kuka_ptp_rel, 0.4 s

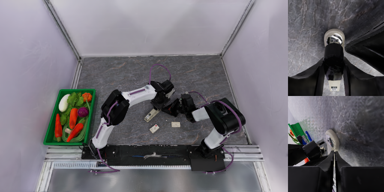R joints 23 96 23 33 -22 72, 270 -83 20, 50 63 -59, -38 -46 -81, 0. L joints -51 125 98 -49 -1 -6, 275 -44 35, 17 -18 -97, -71 -71 1, 27. Camera -162 16 963, 49 3 -87, 0 -100 -3

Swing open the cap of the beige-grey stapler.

R: PTP_REL {A1 0.26, A2 3.28, A3 0.47, A4 2.79, A5 0.20, A6 0.16}
L: PTP_REL {A1 0.03, A2 0.00, A3 -0.01, A4 -0.02, A5 0.02, A6 0.13}
L: GRIP(0.0)
